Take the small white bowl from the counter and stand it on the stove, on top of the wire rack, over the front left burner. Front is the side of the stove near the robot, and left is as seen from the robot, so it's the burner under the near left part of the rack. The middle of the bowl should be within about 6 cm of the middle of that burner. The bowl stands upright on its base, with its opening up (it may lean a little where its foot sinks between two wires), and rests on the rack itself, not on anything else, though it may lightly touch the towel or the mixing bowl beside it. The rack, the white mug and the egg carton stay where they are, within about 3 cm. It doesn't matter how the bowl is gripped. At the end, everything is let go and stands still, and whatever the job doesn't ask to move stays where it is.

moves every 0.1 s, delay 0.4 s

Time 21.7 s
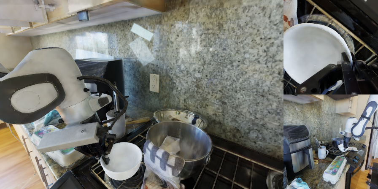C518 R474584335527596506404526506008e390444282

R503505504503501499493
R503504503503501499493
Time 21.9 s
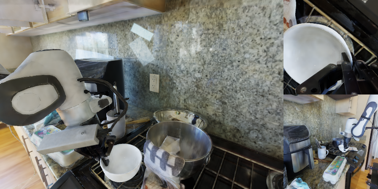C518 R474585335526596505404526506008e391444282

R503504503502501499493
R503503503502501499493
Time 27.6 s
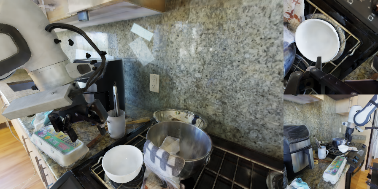C518 R466561334528596507404527507090e369438269

hold
hold
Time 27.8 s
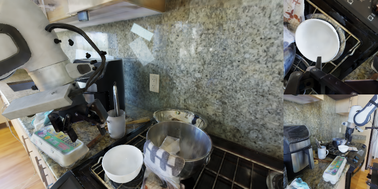C518 R466561334528596507404527507090e369438269

hold
hold
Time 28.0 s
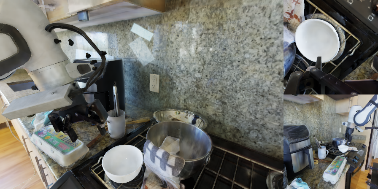C518 R466561334528596507404527507090e369438269

hold
hold
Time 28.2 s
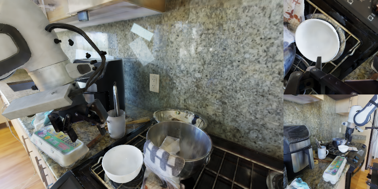C518 R466561334528596507404527507090e369438269

done
